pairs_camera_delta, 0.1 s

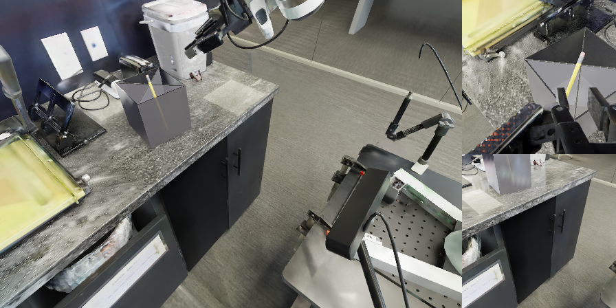R -103 -262 630, -82 50 29, -14 -66 73, 23. Camera 909, 0 -69 -72

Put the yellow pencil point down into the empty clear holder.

done
